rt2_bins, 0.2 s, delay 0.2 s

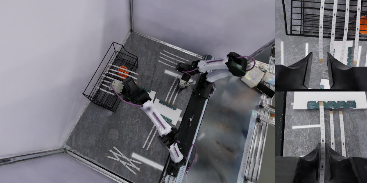R 160 -163 50, 2 86 -51, 100 -3 -1, 8. L 499 87 219, 67 6 -74, 8 -100 -1, 31. Camera 305 291 1142, 12 -28 -95, -91 -42 1

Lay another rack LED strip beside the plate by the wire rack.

0 128 124 126 128 128 129 255 129 128 125 128 127 128 153
